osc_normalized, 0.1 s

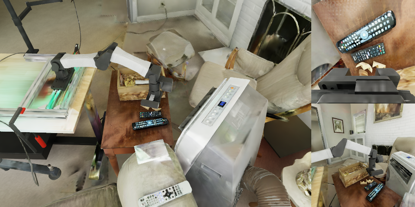R 530 -55 78, 0 0 -100, -97 24 0, 21. Camera 543 -869 943, -1 67 -74, 100 2 0

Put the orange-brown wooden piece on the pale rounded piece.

[-0.003, 0.003, -0.002, 0.000, 0.005, 0.000, 0.54]
